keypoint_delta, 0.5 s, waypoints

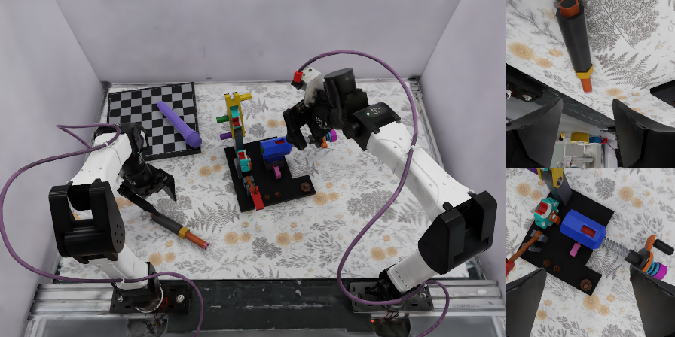R 108 711 548, -54 63 56, 73 1 69, 91. L -257 855 404, 12 98 -14, 58 4 81, 57. Camera 963, -2 86 51, 100 2 0

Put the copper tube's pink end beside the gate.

R357508529533471598586458529 L472545501517495499522499496
